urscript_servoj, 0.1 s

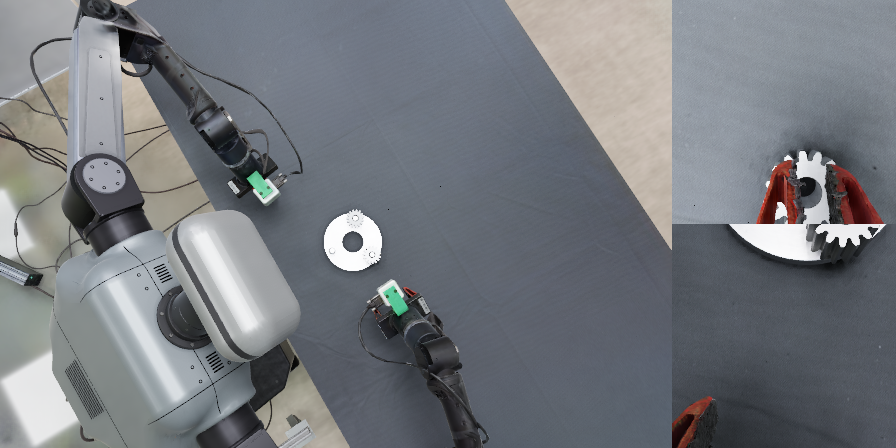R joints 17 125 -52 -14 -55 -20, 330 -168 81, -1 49 -87, 100 2 0, 70. L joints -3 113 -32 40 54 -1, 217 188 62, 7 -50 -87, -99 -15 1, 11. Camera 246 -61 1231, 6 9 -99, 86 -52 0
servoj([0.3044, 2.1730, -0.9158, -0.2501, -0.9518, -0.3462]) # right
rq_move(45) # right
servoj([-0.0557, 1.9696, -0.5628, 0.6982, 0.9446, -0.0211]) # left
rq_move(222) # left

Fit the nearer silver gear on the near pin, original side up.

rq_move(44) # right
rq_move(93) # left
